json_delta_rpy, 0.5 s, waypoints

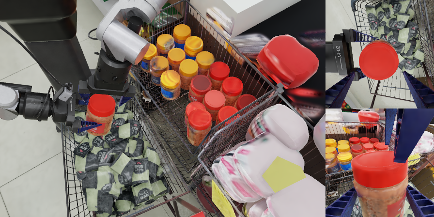R 328 199 292, -3 94 -33, 98 9 17, 87. L 329 229 366, 2 -33 -94, -3 94 -33, 103. Camera 781 389 1142, -47 3 -88, 8 100 -1

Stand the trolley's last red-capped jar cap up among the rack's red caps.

{"right": {"position": {"x": 0.2, "y": 0.0, "z": 0.3}, "rotation": {"roll": 0.1, "pitch": -0.1, "yaw": -0.1}, "grip": 0.45}, "left": {"position": {"x": -7.9, "y": -11.1, "z": -32.1}, "rotation": {"roll": 0.0, "pitch": 0.6, "yaw": -0.3}, "grip": 0.96}}
